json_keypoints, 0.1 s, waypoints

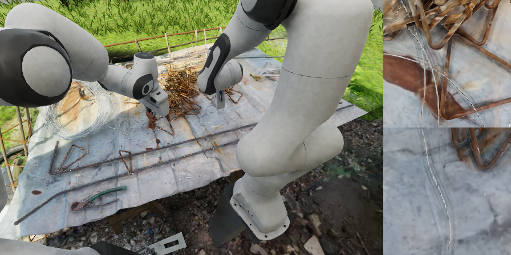R 451 -392 86, -6 -9 -99, 96 -29 -3, 15. L 503 -63 91, 0 8 -100, -87 -48 -4, 20. Camera -123 0 708, 58 -25 -77, -39 -92 1
{"right": {"points": [458.2, -380.6, 205.1, 434.3, -386.5, 86.3, 467.8, -396.8, 85.2]}, "left": {"points": [503.4, -72.8, 211.1, 485.6, -72.9, 90.8, 520.4, -53.7, 92.2]}}

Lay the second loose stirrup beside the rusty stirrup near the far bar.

{"right": {"points": [458.9, -380.2, 205.6, 433.3, -386.1, 86.9, 470.0, -397.5, 85.8]}, "left": {"points": [511.3, -78.3, 204.4, 492.8, -75.2, 84.0, 529.9, -54.6, 86.4]}}
